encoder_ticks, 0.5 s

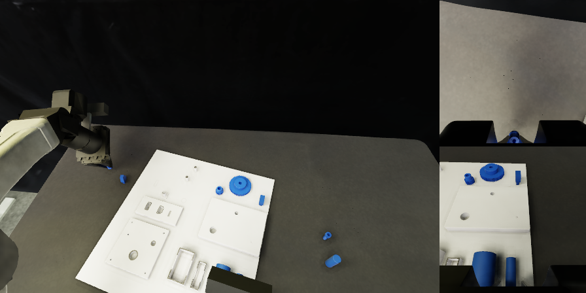R joints 59 93 45 -18 47 59, 243 -38 27, 77 -14 -62, -18 -98 0, 26. L joints 12 139 123 -48 1 1, 525 357 36, 42 8 -90, 18 -98 0, 10. Camera 198 -25 569, 62 9 -78, 10 -99 -3
2718,3101,2555,1840,2582,2719,26,2180,3628,3444,1497,2055,2061,10

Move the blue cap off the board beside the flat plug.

2726,3117,2557,1839,2594,2731,27,2186,3643,3437,1501,2049,2047,0
